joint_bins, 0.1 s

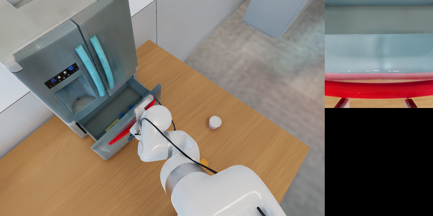R joints -14 -10 -10 34 16 25 -38, 420 -168 157, 37 0 -93, 0 -100 0, 57. Camera 158 -2 952, 29 -33 -90, -74 -68 1

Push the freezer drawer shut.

130 134 128 133 136 125 122 163
